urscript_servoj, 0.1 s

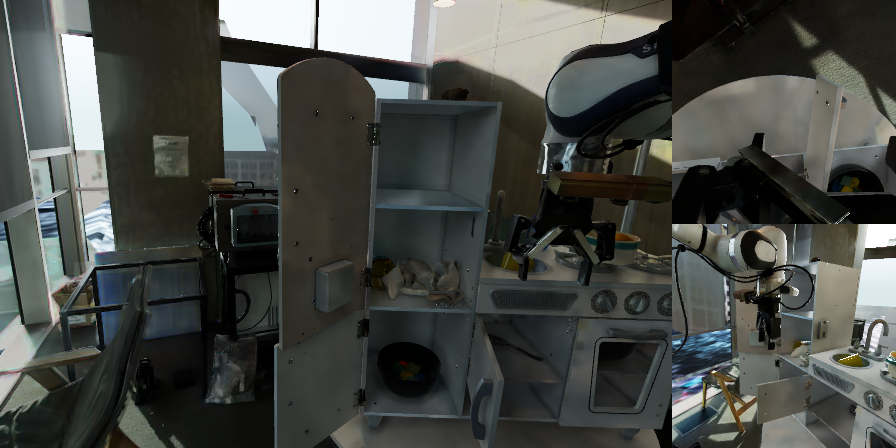R joints -11 -31 3 -136 2 103 23, 380 -44 80, -3 3 -100, 54 84 1, 89. Camera 37 502 293, 88 -41 -23, -42 -91 3
servoj([-0.1881, -0.5323, 0.0499, -2.3655, 0.0418, 1.8029, 0.4058])
rq_move(0)

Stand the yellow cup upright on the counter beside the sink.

servoj([-0.2261, -0.4329, -0.0009, -2.2726, 0.0315, 1.8148, 0.3829])
